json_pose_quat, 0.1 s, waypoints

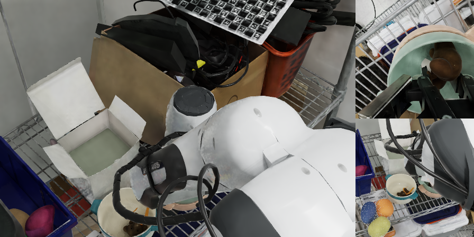R 660 -202 59, 18 -9 -98, 49 87 1, 34. Camera 169 237 1030, 49 -43 -76, -66 -76 0
{"arm": {"position": [0.660, -0.202, 0.059], "rotation": [0.099, 0.250, 0.963, -0.023], "gripper": 0.034}}

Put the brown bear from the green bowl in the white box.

{"arm": {"position": [0.653, -0.199, 0.062], "rotation": [0.098, 0.252, 0.962, -0.026], "gripper": 0.000}}
